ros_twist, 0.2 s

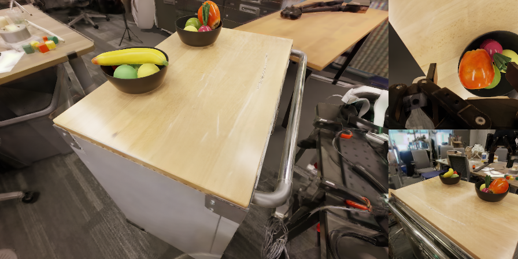R 597 -276 193, -1 0 -100, 47 88 -1, 85. Camera 407 443 300, 27 -62 -73, -91 -40 0

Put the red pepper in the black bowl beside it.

twist: {linear: {x: 0.004, y: 0.000, z: 0.000}, angular: {x: 0.00, y: 0.00, z: 0.00}}
gripper: {position: 0.085}
